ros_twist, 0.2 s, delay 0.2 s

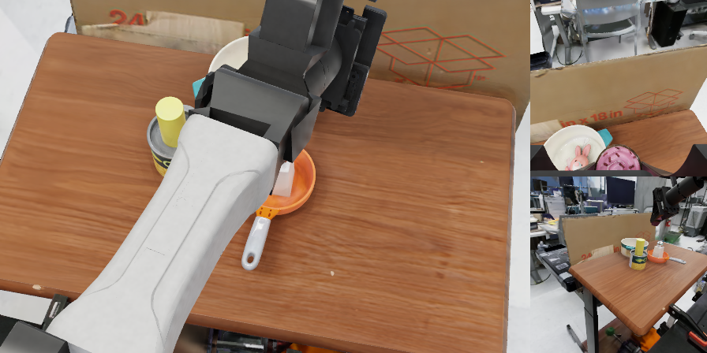R 611 -79 159, 83 -10 -55, -13 -99 0, 47. Camera 158 -144 798, 44 12 -89, 27 -96 0

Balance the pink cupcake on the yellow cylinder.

twist: {linear: {x: -0.156, y: 0.178, z: 0.064}, angular: {x: 0.02, y: 0.15, z: 0.33}}
gripper: {position: 0.040}
